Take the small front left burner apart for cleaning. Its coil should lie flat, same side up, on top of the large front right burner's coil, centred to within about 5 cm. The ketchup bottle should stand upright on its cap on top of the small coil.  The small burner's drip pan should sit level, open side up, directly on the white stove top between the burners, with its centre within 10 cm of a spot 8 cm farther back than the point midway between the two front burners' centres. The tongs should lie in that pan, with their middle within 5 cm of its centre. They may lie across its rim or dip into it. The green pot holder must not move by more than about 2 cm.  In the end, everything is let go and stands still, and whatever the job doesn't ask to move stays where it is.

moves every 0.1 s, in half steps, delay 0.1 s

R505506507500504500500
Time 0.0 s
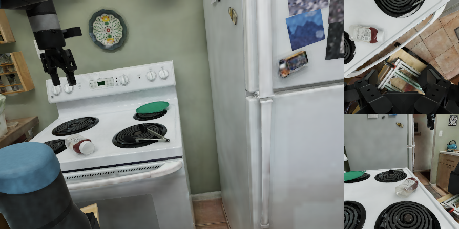C521 R412532423501600498582498443085

R521522529500516500500
R543550556500534500500
R565578579500550500500
R583604591500564500500
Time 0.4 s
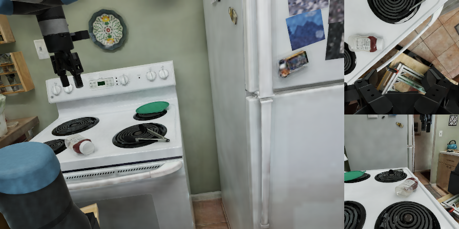C521 R417537430501600499574499433085

R597624592500572500500
R606640583500578502500
R610648570500580502500
R605646553500578502500
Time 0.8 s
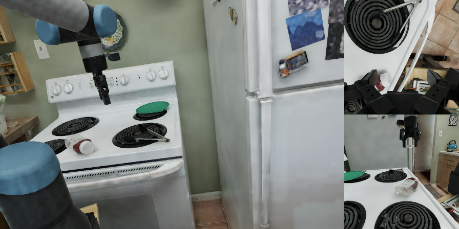C521 R437562449501600500530500405085

R594638534500570502500
R578622518500560502500
R558596507498548502500
R535562501498530500500
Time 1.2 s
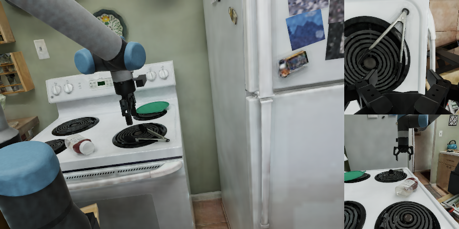C521 R453583455500600501491501400085

R514530496498514500500
R501512494
R497506492
R497506494
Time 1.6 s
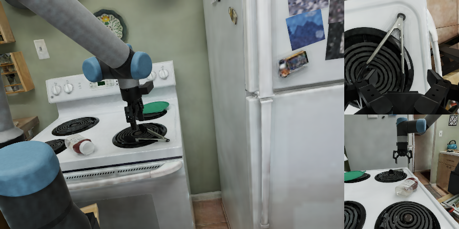C521 R455586455501600501485501401085

R497506494
R499504496
hold
hold
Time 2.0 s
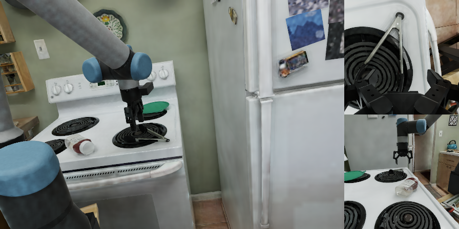C521 R455587454500600500485500401085

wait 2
R500526502500498500500
R502574502500494500500
R504594501500492500500
R502562500500494500500
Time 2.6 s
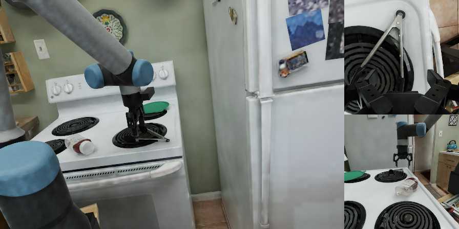C521 R455597454500600500488500401085

R500518500
hold
hold
hold
R500498502500500500460
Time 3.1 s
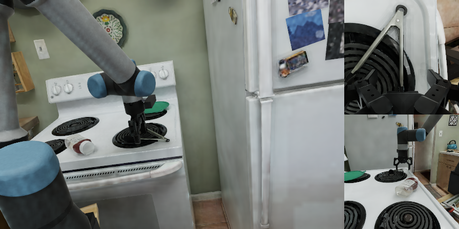C521 R455600454500600500488500401085

R500498502500500500460
R500498502500500500460
R500498500500500500460
R500498502500500500460
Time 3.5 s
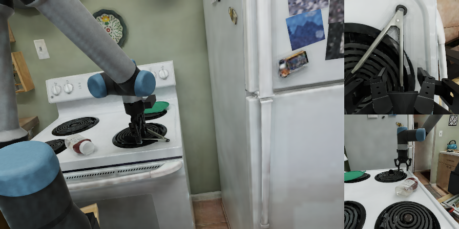C521 R455600454500600500488500401044

R500498502500500500460
R500500502500500500466
R500500500500500500482
R500500500500500500492
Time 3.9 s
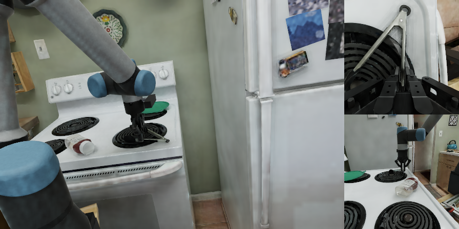C521 R455599454500600500488500401008

R500500500500500500491
R500500500500500500491
hold
R500488500
R500476500
R500468500
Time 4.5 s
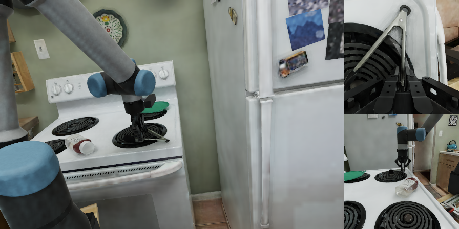C521 R455598454500600500488500401008

R502466500
R502464502
R502464502
R500464502
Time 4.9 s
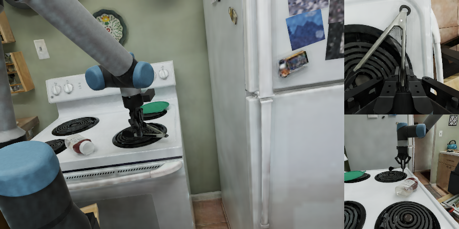C521 R455593454500600500488500401008

R500474502
R502484502
R502494502
R502496502
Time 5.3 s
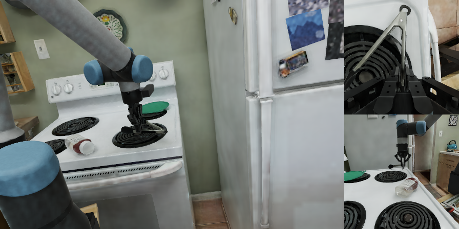C521 R455589454500600500488500401008

R502496502
R502496502
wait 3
R500498512
R495496545500504500492
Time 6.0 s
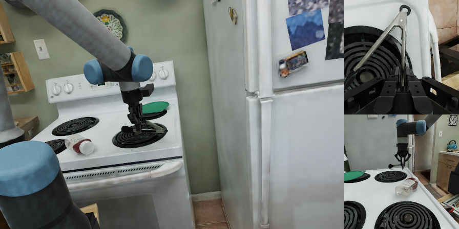C521 R455589454500600500488500401008

R484494592500510500492
R468496636500516500492
R447500668500520500492
R422508690500522500492
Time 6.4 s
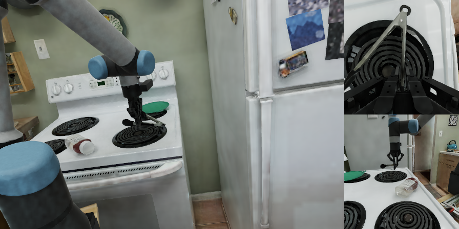C521 R451587477500600501480501402008

R392518697498524502492
R368528692498524502492
R351536675498524500492
R347540651498522500492
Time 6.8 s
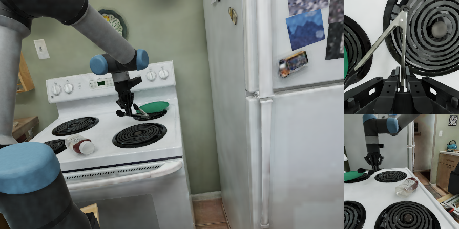C521 R429590512500600501465501406008

R356542619498518500492
R381536585498514500492
R420528547500508500492
R462518518
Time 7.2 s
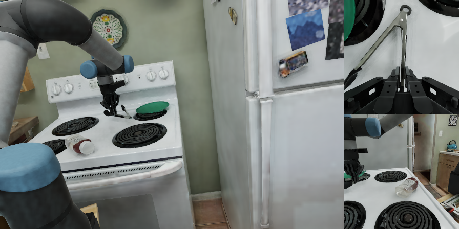C521 R407595530500600500457500410008

R488512502
R496508499
R498508498
R498508498
R498506498
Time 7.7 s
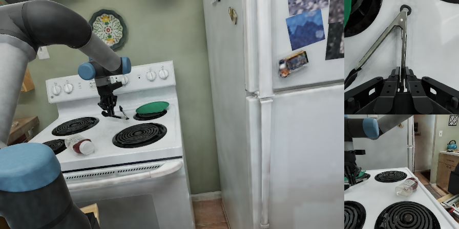C521 R406596530500600500456500410008

hold
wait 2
R500510500
R500526500
R500532500
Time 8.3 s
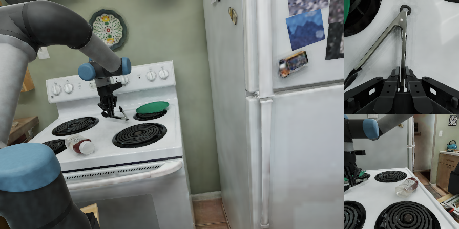C521 R405598531500600500456500410008

R500522498
R500508498
hold
hold
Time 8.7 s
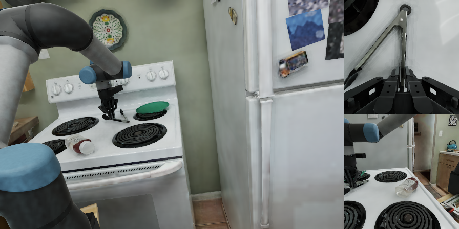C521 R405601531500600500456500410008

hold
R500500498498500500522
R500500500498500500522
R500500500500500500522
R500500502500500500512
